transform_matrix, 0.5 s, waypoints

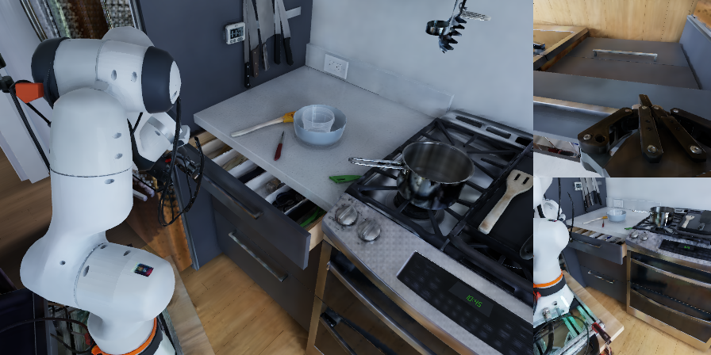R 315 470 -84, 41 -10 -91, -22 95 -20, 0. Camera 77 -434 720, 37 65 -66, 87 -49 -1
matrix: -0.884 -0.219 0.413 0.315 -0.281 0.955 -0.096 0.470 -0.374 -0.201 -0.906 -0.084; gripper: 0.000

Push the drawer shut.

matrix: -0.805 -0.238 0.543 0.399 -0.263 0.964 0.032 0.497 -0.532 -0.117 -0.839 -0.094
